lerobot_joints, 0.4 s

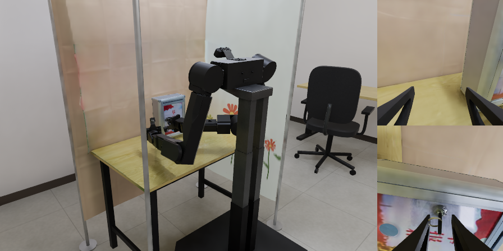R joints -18 -3 47 -73 85 6 45, 617 48 149, 100 1 -3, 3 18 98, 29. L joints 4 -16 -10 81 15 -9 8, 611 204 127, 96 -28 1, -28 -96 0, 70. Torso joints 40. Base. Camera -774 1047 737, 72 -60 -34, -64 -77 0
{"right_j1.pos": -18.4, "right_j2.pos": -3.0, "right_j3.pos": 47.2, "right_j4.pos": -73.1, "right_j5.pos": 84.8, "right_j6.pos": 6.5, "right_j7.pos": 44.7, "right_grip.pos": 29, "left_j1.pos": 4.1, "left_j2.pos": -15.9, "left_j3.pos": -10.2, "left_j4.pos": 80.9, "left_j5.pos": 15.2, "left_j6.pos": -8.8, "left_j7.pos": 8.0, "left_grip.pos": 70, "t1.pos": 40.0, "forward.pos": 0.0, "left.pos": 0.0, "turn_left.pos": 0.0}

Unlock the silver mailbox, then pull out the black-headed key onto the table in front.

{"right_j1.pos": -18.4, "right_j2.pos": -3.0, "right_j3.pos": 47.2, "right_j4.pos": -72.8, "right_j5.pos": 84.7, "right_j6.pos": 6.1, "right_j7.pos": 44.6, "right_grip.pos": 0, "left_j1.pos": 4.1, "left_j2.pos": -15.9, "left_j3.pos": -10.2, "left_j4.pos": 80.9, "left_j5.pos": 15.2, "left_j6.pos": -8.8, "left_j7.pos": 8.0, "left_grip.pos": 70, "t1.pos": 40.0, "forward.pos": 0.0, "left.pos": 0.0, "turn_left.pos": 0.0}
